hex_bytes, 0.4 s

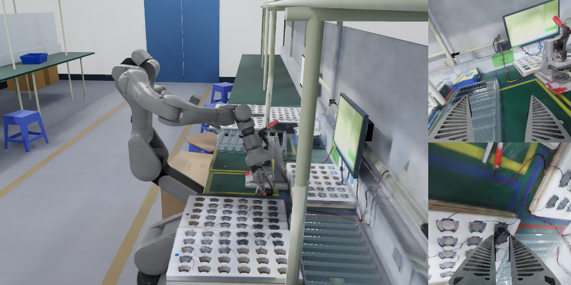R 226 720 1405, 33 87 -37, 94 -28 18, 29. L 40 610 2028, 93 36 -10, -21 27 -94, 119. Camera 818, 0 34 94, 100 0 0

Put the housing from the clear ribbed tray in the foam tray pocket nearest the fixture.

9586726D981F878841C74800800800800800800022
